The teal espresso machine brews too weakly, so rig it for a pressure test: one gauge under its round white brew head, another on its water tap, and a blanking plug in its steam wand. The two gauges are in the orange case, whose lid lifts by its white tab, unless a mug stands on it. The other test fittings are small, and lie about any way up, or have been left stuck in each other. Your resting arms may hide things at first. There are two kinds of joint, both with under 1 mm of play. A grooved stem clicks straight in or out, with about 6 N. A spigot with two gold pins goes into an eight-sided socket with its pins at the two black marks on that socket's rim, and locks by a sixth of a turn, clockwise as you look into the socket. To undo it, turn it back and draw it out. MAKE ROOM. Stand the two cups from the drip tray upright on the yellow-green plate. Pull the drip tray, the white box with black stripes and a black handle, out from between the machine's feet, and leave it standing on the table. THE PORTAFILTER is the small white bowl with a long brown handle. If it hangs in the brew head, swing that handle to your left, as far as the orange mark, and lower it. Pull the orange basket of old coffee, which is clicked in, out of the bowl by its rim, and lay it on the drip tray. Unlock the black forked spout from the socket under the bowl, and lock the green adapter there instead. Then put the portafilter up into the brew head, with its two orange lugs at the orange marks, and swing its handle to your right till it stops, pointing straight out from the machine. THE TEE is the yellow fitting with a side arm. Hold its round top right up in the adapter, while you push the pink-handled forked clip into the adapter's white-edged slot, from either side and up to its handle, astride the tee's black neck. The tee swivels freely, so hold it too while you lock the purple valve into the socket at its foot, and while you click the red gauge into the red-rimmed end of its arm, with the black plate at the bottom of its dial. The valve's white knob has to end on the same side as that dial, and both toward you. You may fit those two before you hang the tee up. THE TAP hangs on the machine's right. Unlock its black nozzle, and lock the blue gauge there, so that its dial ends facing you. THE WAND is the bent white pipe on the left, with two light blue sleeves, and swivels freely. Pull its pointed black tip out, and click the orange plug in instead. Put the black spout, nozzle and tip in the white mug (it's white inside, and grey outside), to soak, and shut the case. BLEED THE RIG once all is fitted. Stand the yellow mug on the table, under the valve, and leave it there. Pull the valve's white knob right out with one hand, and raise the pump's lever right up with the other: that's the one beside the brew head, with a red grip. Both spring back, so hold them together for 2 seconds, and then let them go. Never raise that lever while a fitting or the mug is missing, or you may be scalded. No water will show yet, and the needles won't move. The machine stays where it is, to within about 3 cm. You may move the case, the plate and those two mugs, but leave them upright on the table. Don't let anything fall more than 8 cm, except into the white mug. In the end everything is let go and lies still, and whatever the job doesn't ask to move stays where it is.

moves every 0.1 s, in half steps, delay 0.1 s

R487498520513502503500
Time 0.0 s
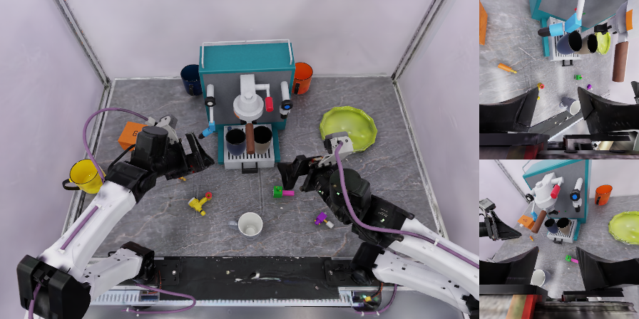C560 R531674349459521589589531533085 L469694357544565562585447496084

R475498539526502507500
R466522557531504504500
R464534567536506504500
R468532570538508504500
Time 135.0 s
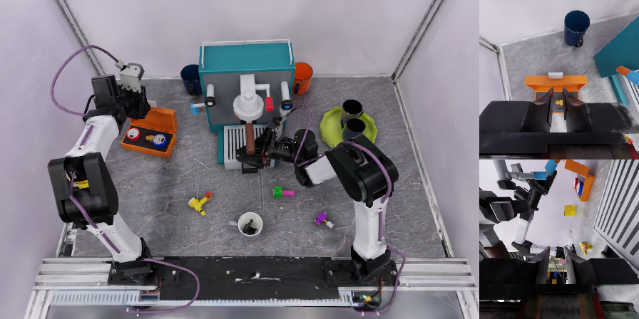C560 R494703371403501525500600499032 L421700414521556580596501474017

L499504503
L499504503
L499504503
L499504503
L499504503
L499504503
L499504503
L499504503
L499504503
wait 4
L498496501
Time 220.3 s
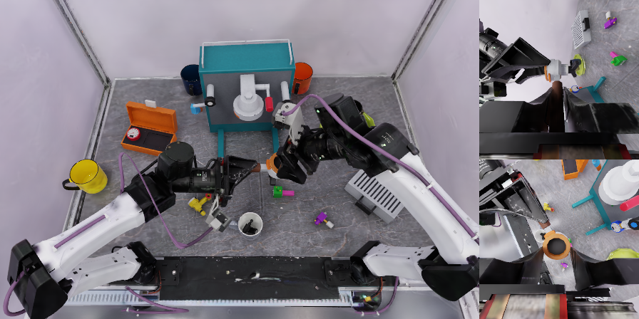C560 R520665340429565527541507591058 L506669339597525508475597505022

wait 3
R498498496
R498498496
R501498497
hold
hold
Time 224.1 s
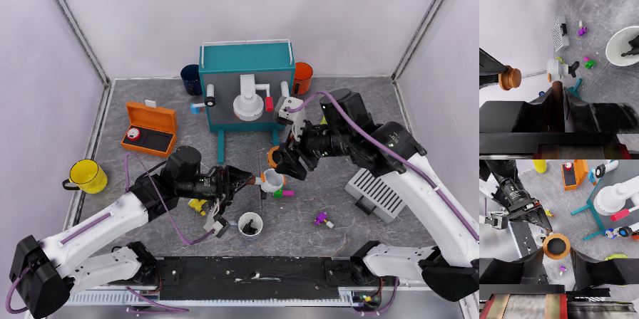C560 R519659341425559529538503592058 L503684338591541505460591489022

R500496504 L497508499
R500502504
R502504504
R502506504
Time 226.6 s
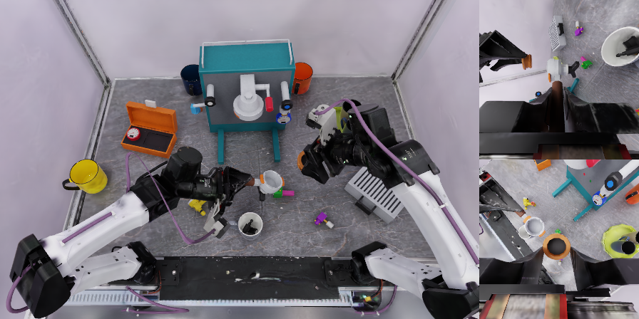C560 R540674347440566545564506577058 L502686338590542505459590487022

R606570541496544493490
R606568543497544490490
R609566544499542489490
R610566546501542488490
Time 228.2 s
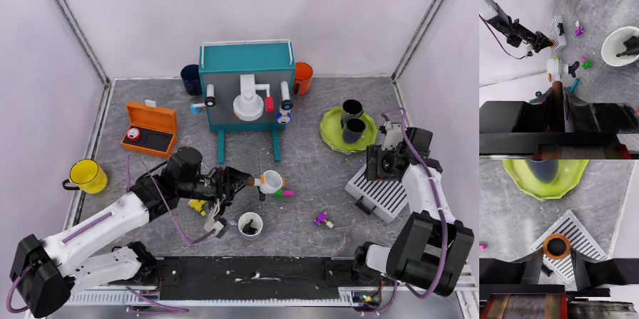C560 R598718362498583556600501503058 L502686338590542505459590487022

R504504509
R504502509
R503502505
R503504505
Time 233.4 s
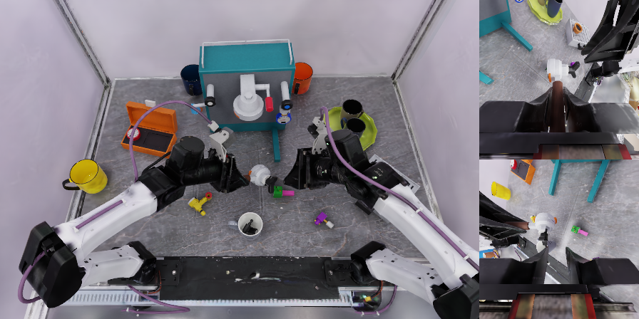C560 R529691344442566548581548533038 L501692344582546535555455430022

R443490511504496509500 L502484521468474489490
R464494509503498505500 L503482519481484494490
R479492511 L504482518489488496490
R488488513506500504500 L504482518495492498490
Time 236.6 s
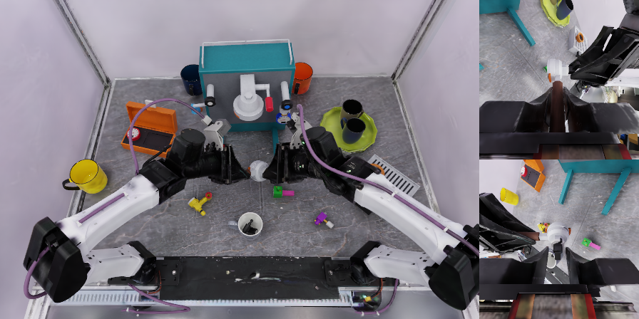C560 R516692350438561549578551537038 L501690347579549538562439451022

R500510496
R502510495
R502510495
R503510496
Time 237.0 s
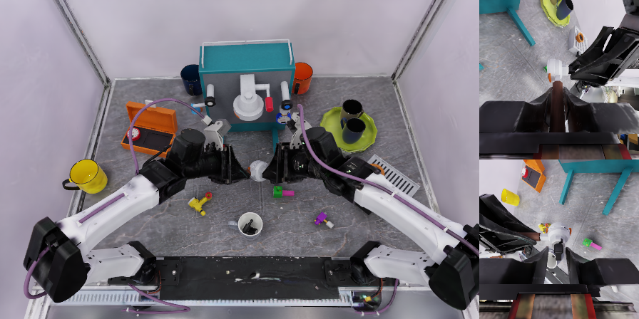C560 R515692349437561549578552536038 L501690347579549538562439451022

R504506498
hold
hold
hold
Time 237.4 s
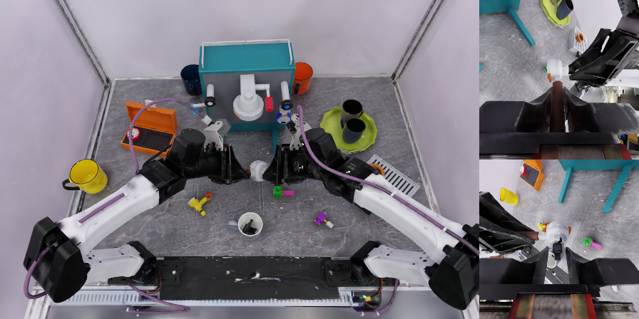C560 R516693349438562548578551535038 L501690347579549538562439451022

R500500500502500499462
R500500500502500499462
R500500500502500499476
R499498498500498500481
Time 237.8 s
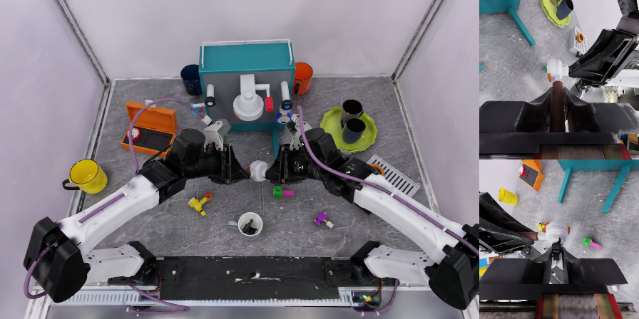C560 R516693349438562549579551535019 L501690347579549538562439451022

R499498498500498500481
R499498498500498500481
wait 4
R502500499511490490490 L500498500
R503502501522480482490 L503496501502498499490
R503502501530474476490 L503496501
R503500501533470472490 L503494501
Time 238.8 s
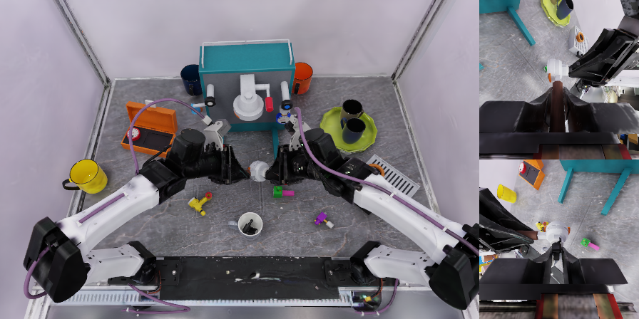C560 R516693349438562548578548539019 L501691347578549538562439451022

R504498503533470472490 L500494504
R504498503533470472490 L501494506
R504496503533470472490 L501492506
R504496503535470471490 L501492506
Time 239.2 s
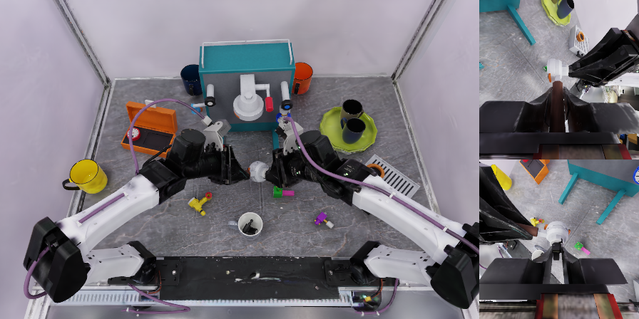C560 R515693349437561548575531558019 L501691347578550537562439451022

R504496503535470471490 L501492506
R504496503535472471490 L501492506
R504496503534472470490 L503492505
R504494503534470470490 L502492504
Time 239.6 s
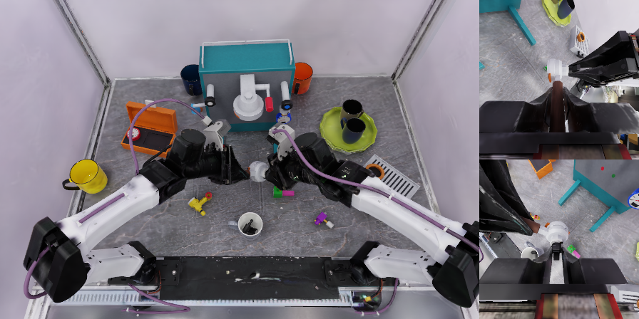C560 R515694349438561549568512572019 L500691347578550538563439451022

R504494503533470472490 L502492504
R503494501533470472490 L502492504
R502494499531472473490 L503492501
R504494498531472473490 L503494501
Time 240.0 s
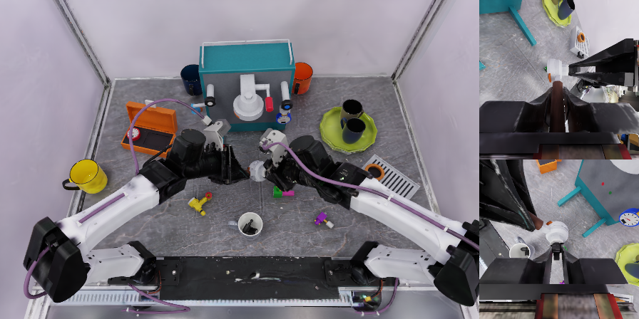C560 R515694349438561549559495580019 L500691347578550538563439451022

R503496496530472474490 L501494502
R503496496529472477490 L501494502
R502498495521480483490 L500496500
R501500493511486490490
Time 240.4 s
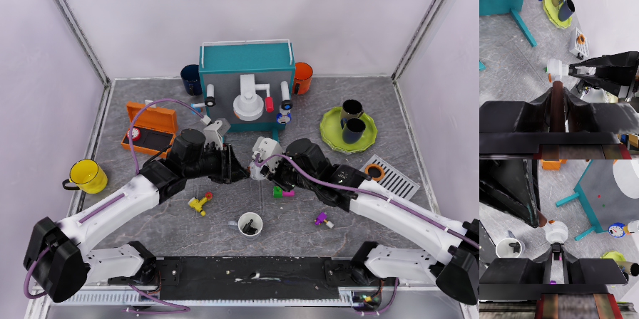C560 R515693349439560551546475585019 L501690348578549539563439452022

R500502491504492494490
R500504491
R500504491
R500504491
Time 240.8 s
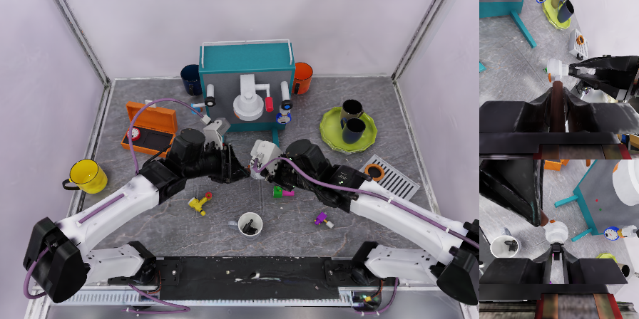C560 R515693349439560551542470586019 L501690348578548540563439452022

R500504491 L500502496
R500504491 L500502496
R500506491 L500502496
R501506493
R501506493
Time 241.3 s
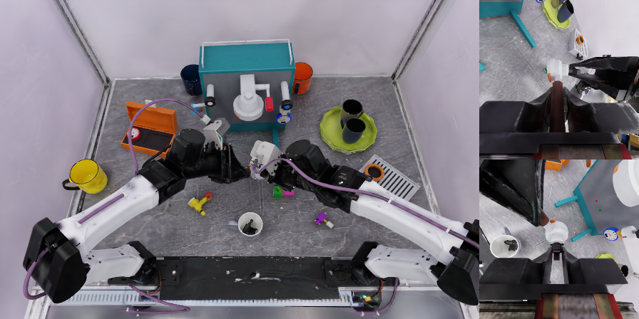C560 R515692349439560551541469586019 L501690348578548540563439452022

R502504495
R502504495
R500504496
R501504497
R501504497
R501504497
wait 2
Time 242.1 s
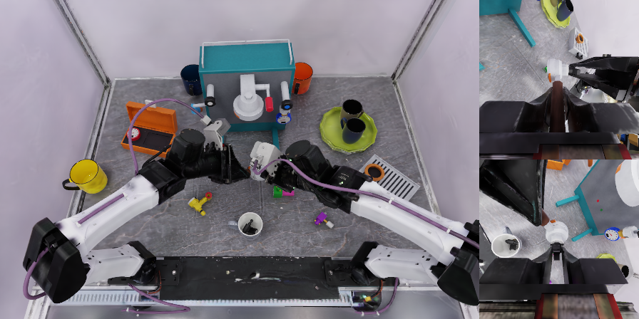C560 R515693348438561550540469586019 L501690347578549539562439451022

hold
R508500494
R513496489
R513496489
R515492490 L498500505
R516488492 L498502505
R518484491 L496502506
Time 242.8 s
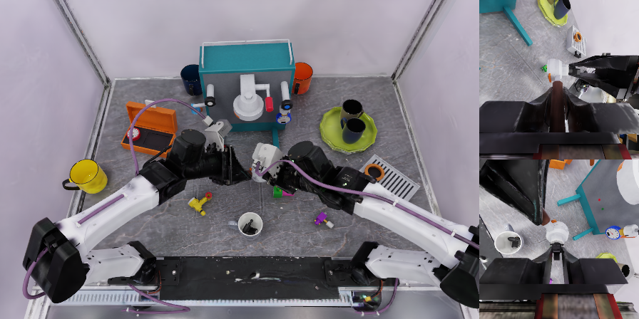C560 R516692347438561549540470587019 L502690346580548537560438450022

R521480489 L496504509
R517484494 L496504509
R513488498 L496504509
R509492500 L496504509
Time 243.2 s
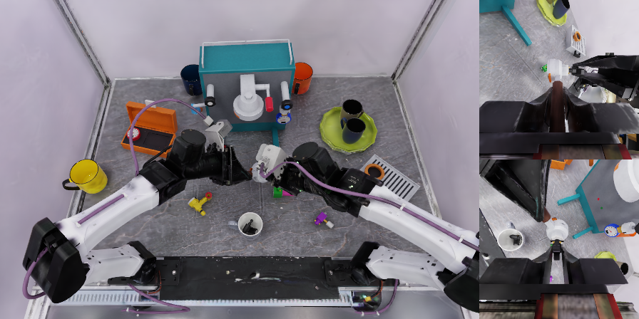C560 R518690345438561549539470587019 L502689346580548537560438450022

R505490506 L497504504
R501480515509506504490 L499510489495504503490
R497474521510508506490 L499512485490506503490
R496474522513508507490 L500514482490506503490
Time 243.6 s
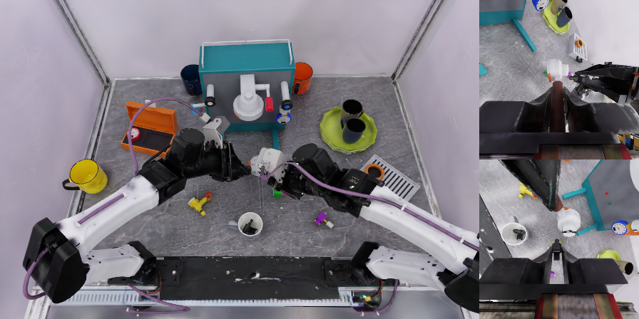C560 R520693342439565545537473589019 L501688349578546542562440450022

R496474522511506508490 L499512485490506503490
R495474521511506508490 L499512485492506502490
R496478515510504506490 L501510488495504503490
R496482511507504505490 L501506493
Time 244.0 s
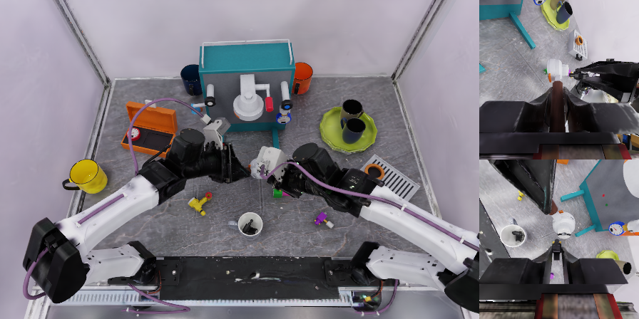C560 R519691343438563547538472588019 L501689348579548540562439451022

R499488507 L501504497
R499496503
hold
R501504497
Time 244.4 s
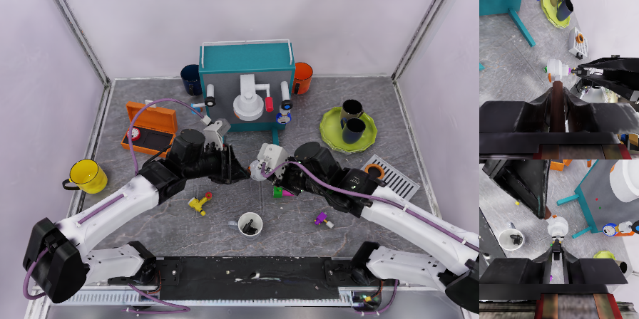C560 R519689345438560550540470586019 L501690347578549539562439451022

R501504497
R501504497
R501504497
R502504499
R502504499
R501504497
R501504497
R501504497
R502504499
R501504497
R501504497
R503510483498498492490
R503518470497498486490
R500524451497494481490
R499526440496492478490
R493532428496484469490
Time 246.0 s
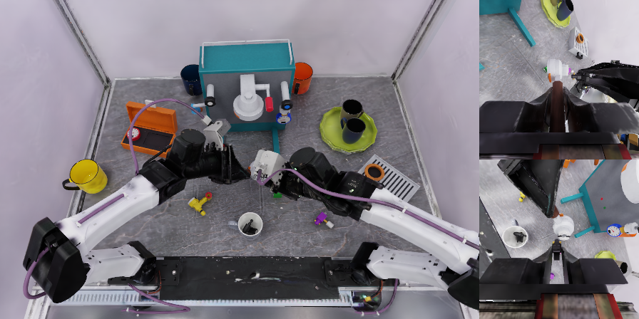C560 R517691340439563547536469588019 L501690347578549539562439451022

R487538420496476462490
R468552422496460446490
R454568431494450434490
R453572450496452433490
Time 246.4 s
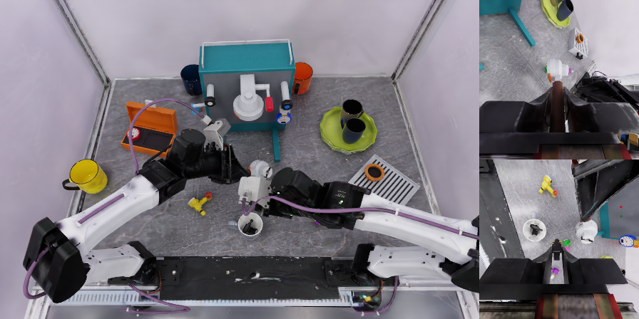C560 R513694328441571538519467592019 L501690347578549539562439451022

R458566461497454436490
R471546470499464453490
R479530477501474466490
R495518485503482479490
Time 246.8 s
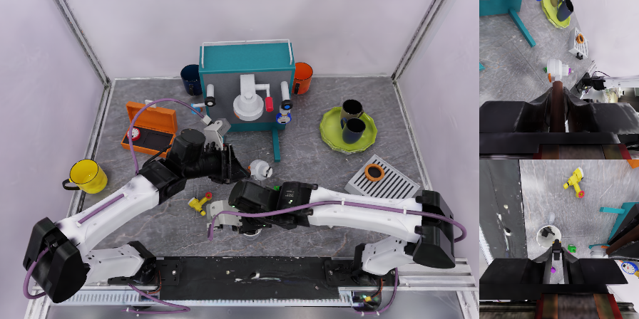C560 R502704321457587523489470595019 L501690347578549539562439451022

R506512490502488486490
R513510496503492487490
R513510498501494488490
R513510498502496490490
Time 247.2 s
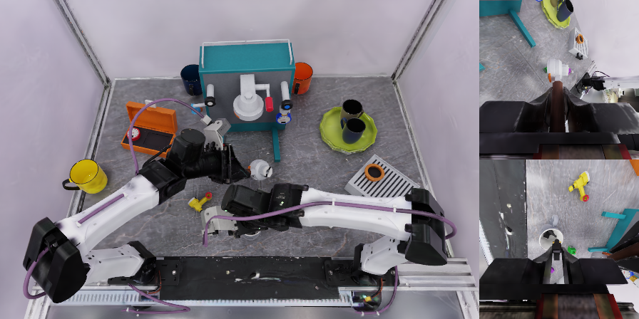C560 R500705319460589521483470594019 L501690347578549539562439451022

R513508498502496490490
R511508499502496490490
R508508498501498493490
R504506500
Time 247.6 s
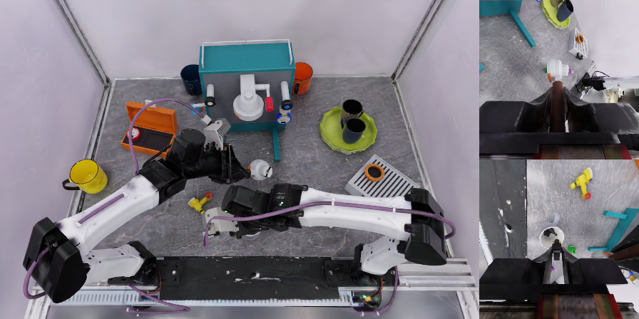C560 R501705319462590521481470594019 L501690347578549539562439451022

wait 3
R496510502
R492522502502500504490
R494532501
R496540502
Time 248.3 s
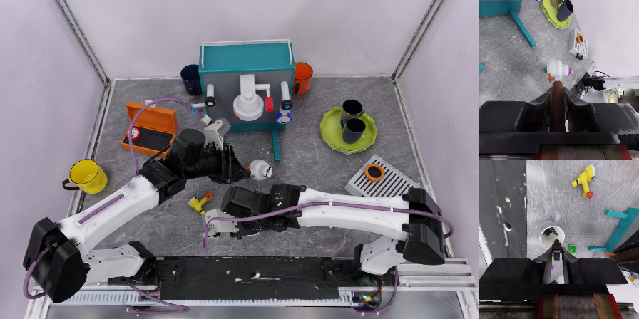C560 R502706319464591521479470593019 L501690347578549539562439451022

R498538501
R495526503
R494522501500500504490
R495522503
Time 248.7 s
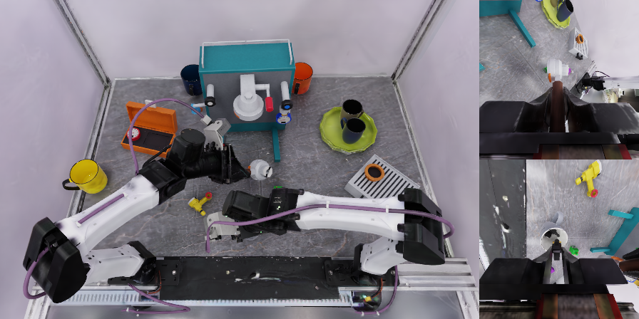C560 R502711319464591521479470593019 L501690347578549539562439451022

R498528501
R500530500498500501490
R500528500
R498522501
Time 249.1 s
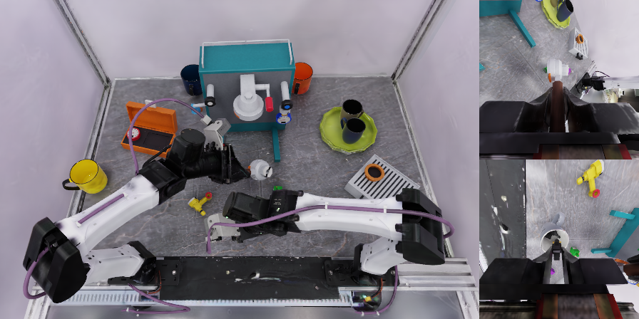C560 R503713319464591521479470593019 L501690347578549539562439451022

R498516501
R496514502
R498512501
R498512501
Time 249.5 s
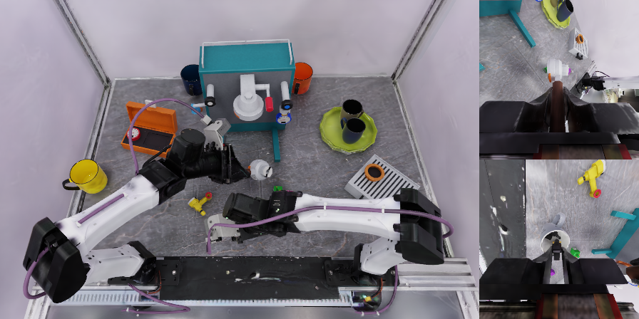C560 R502714319464591521479470593019 L501690347578549539562439451022

R497508499
R497504499
hold
hold
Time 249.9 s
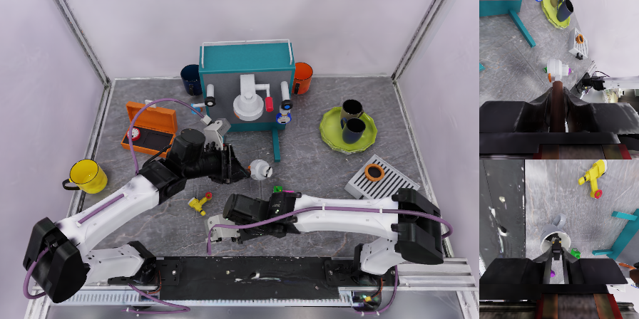C560 R502715319463591521479470593019 L501690347578549539562439451022

hold
R502500499499500498514
R502500499499500498514
R502500499499500498513
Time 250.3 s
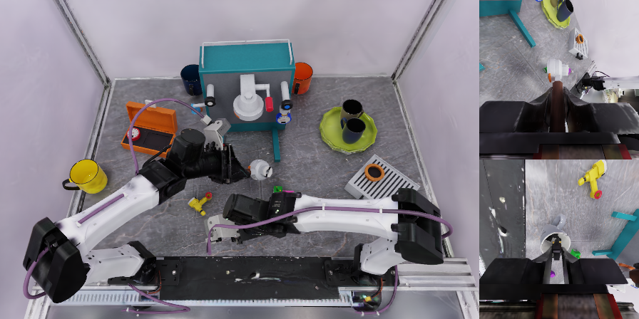C560 R502715319463590521479470593025 L501690347578549539562439451022

hold
hold
hold
hold
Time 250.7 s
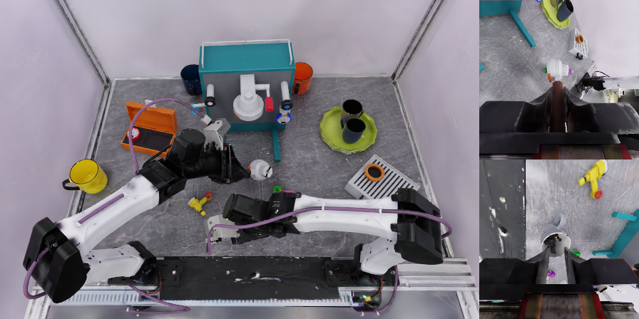C560 R502715319463591521479470593032 L501690347578549539562439451022

hold
hold
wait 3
R498496501
R498496501
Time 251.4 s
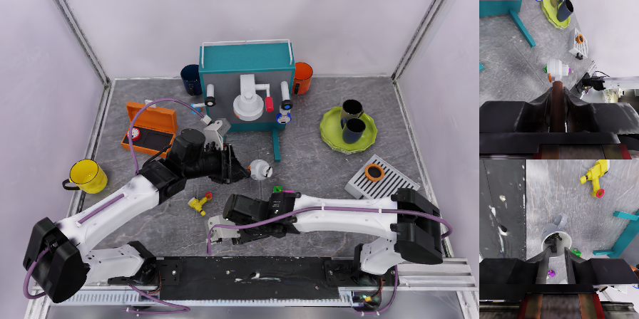C560 R503716319464591521479470593032 L501690347578549539562439451022

R496496502
R496496502
hold
hold
hold
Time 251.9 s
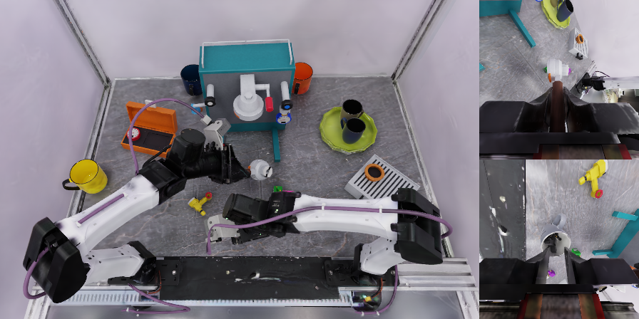C560 R502715319464591521479470593032 L501690347578549539562439451022

hold
R505480497
R510458493498498496500
R511442495496496506500
R512434496494494519500
R534458505489492532500
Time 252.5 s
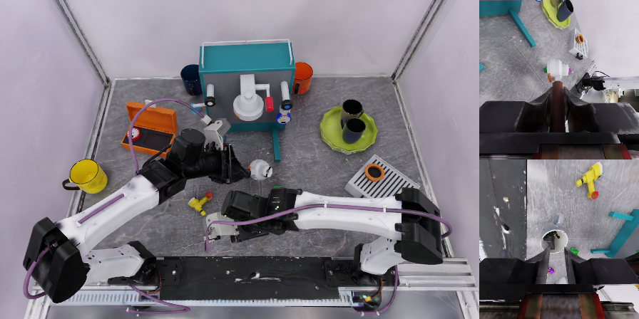C560 R502710319463591520478471593032 L501690347578549539562439451022

R553474512487492545500
R563496518482490549500
R552502519482488554500
R528496529483486560522
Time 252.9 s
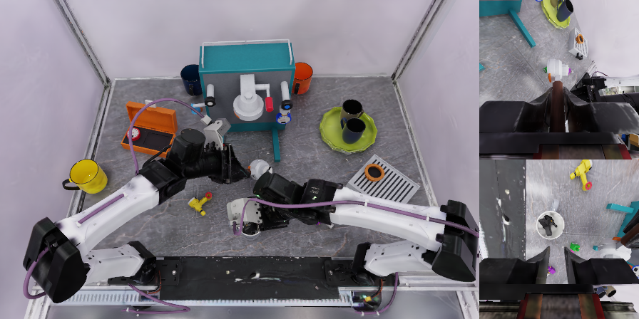C560 R513707323449585514485475596032 L501690347578549539562439451022

R515492535485486564522
R505490542487486564516
R497490544491486563500
R491494545493486562500
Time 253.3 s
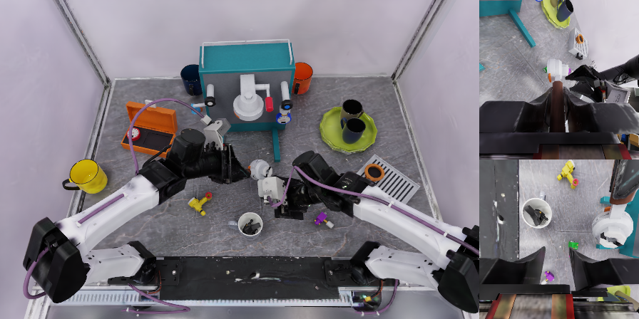C560 R521708332430570510496482598053 L501690347578549539562439451022

R491500545494486559500
R494514541495488552500
R496522538494490546500
R496522524496490538500
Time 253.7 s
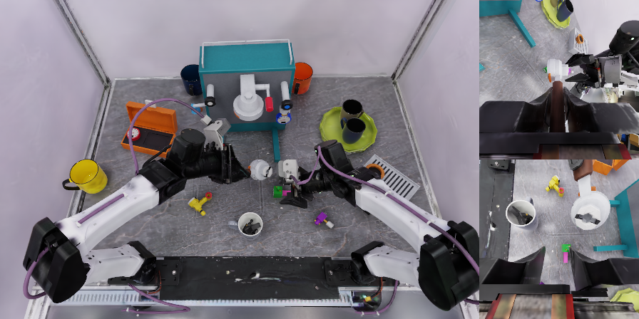C560 R524711342416554508502488599053 L501690347578549539562439451022

R496518518497490530500
R495514507500490527500
R495512503500492522500
R496514500499492521500
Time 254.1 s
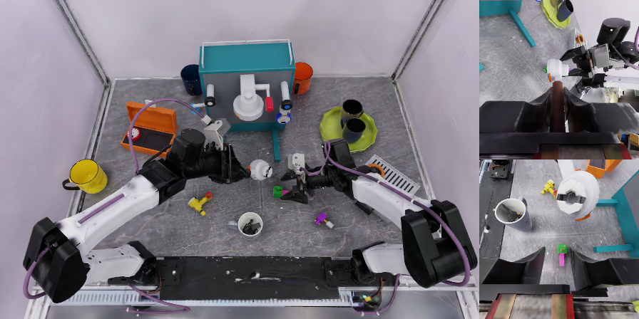C560 R525715346411545507504492600053 L501690347578549539562439451022

R497512499500492518500
R497514499500494518500
R500514496500494518500
R499516494500494518500
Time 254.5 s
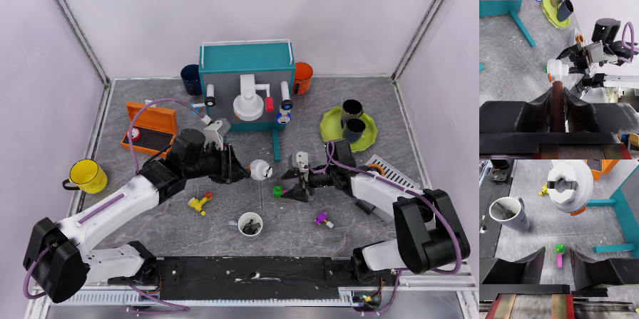C560 R526718349408539506504494600053 L501690347578549539562439451022

R500516496497494517500
R500516496497494517500
R500516496497494517500
R501516493499494516500
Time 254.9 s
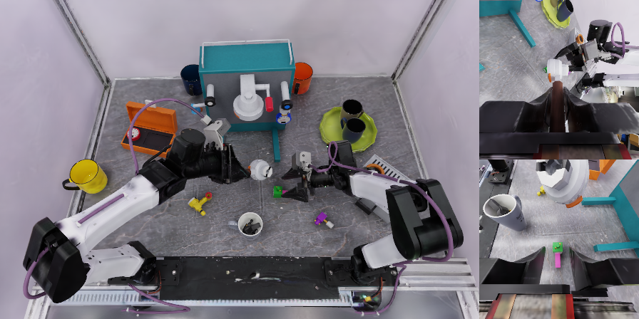C560 R527721351406535506505496600053 L501690347578549539562439451022

R500516491499492516500
R502518490496494515500
R504522489496494513500
R502514486496496511500
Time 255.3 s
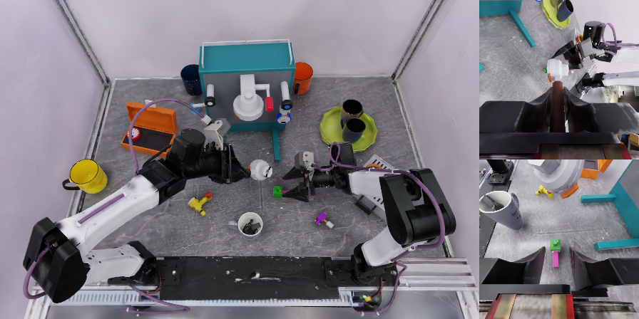C560 R528724352405531506506498600053 L501690347578549539562439451022

R498506483498494510500
R495498480500494509500
R495496480500494509500
R496498479499494507500
